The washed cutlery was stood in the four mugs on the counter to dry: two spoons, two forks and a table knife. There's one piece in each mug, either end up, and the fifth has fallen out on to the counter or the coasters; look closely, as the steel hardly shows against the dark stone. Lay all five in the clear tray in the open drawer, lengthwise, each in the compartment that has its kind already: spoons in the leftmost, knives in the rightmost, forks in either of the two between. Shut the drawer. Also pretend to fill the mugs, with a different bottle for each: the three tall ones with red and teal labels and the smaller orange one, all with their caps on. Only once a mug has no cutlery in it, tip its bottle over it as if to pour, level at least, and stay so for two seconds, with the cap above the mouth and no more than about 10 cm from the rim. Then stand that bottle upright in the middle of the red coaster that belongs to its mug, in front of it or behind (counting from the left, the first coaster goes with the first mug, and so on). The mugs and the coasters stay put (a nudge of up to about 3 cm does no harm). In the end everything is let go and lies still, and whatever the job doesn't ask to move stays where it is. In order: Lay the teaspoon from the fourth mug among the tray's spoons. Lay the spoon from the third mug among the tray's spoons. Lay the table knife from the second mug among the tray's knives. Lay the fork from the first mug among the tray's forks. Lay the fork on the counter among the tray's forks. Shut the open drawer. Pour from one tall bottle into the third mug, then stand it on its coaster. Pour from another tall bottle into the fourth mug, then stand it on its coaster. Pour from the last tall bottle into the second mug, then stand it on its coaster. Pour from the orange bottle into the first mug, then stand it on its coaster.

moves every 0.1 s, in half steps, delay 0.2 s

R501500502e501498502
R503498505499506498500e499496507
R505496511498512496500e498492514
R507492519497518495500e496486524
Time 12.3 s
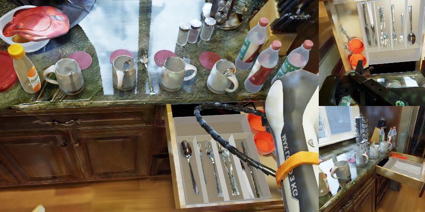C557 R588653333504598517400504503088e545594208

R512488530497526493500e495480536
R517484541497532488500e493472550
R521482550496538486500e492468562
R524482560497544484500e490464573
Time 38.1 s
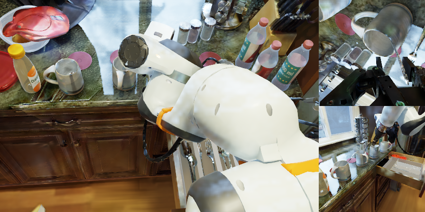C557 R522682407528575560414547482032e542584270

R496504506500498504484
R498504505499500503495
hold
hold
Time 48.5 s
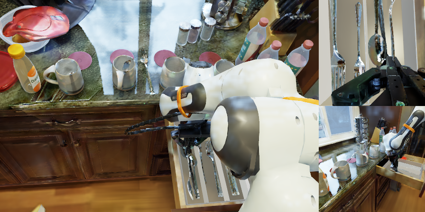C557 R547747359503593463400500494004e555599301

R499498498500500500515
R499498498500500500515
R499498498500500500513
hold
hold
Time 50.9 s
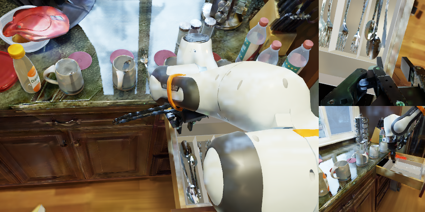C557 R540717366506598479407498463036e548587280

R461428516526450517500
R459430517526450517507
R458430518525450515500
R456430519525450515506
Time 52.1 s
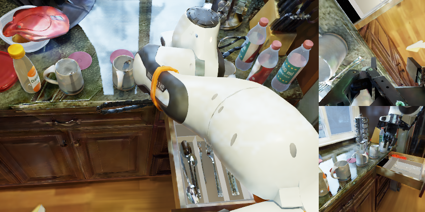C557 R521686378489598513456507410051e542582257

R450426530526448517500
R448422536526448517500
R447422538527448516500
R444418540527448514500
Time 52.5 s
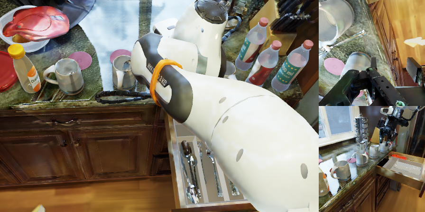C557 R514676381479595521478516404051e543582254

R441416539525448515500
R437414539525448515500
R433416541523448516500
R450442530515462513500
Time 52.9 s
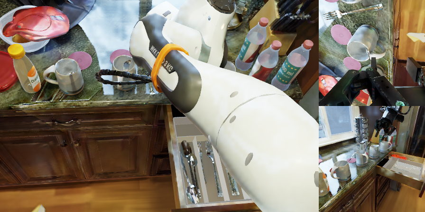C557 R506665386468591527501529404051e544582253

R469468523507474510500
R484488517503484505500
R488496512501490506500
R489498510498492505500
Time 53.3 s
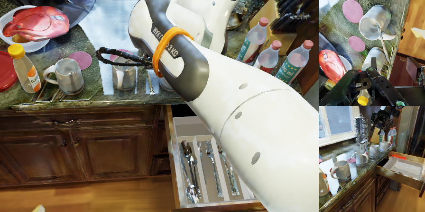C557 R500656390460587529514537408051e545582254

R490496507498492505500
R493496508500494504500
R494496507
R497498504
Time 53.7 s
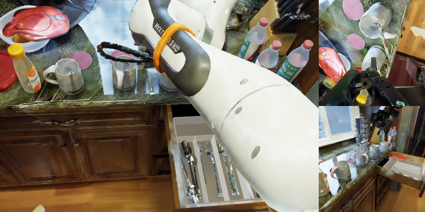C557 R500656390458587527516537408051e545582255

hold
hold
hold
hold
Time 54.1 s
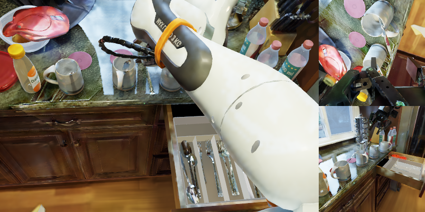C557 R499656391457586527517537409051e545582257

R488526508497500499500
R477550517
R476552520497498499500
R473560526
R469562532
R469560532
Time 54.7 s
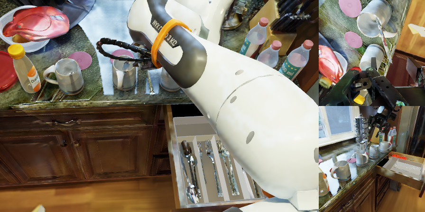C557 R497661391456587524519535408051e545582260

R468556531
R475544527
R480534523
R489518519504504500500
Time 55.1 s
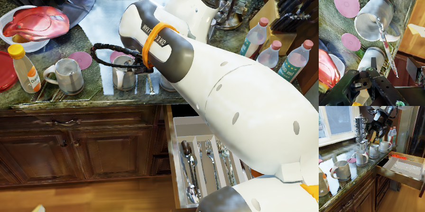C557 R493669394456587523519534408051e544583266

R494506516506504499500
R497500512506502499460
R497498512506502499460
R496498511506502499460
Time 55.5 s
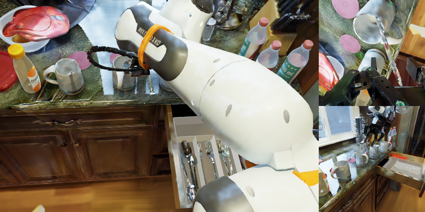C557 R491674395456587522519534408050e543584269

R496498511504502500463
R497500508504502500474
R500502504502502499484
R502504504502502499495
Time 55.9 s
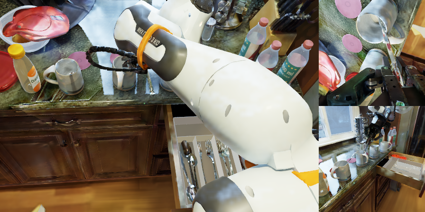C557 R490673396456587524519535408011e543584269

R503506496
R505506497
R505506497
R505506497
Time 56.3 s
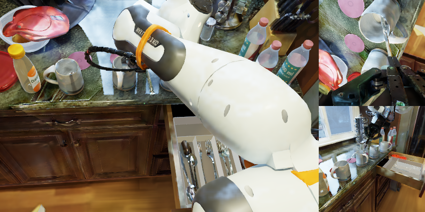C557 R490673397456586525519536409003e543584269

R505506497
R505506497
R505506497
R505496496
R506484493
R506452490
R507420486
R508374479
R506340471
R506324466
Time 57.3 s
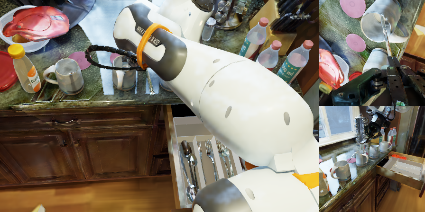C557 R490669397456586526518537409003e543583268

R508324465
R509374472
R510424480
R512466488494500496498
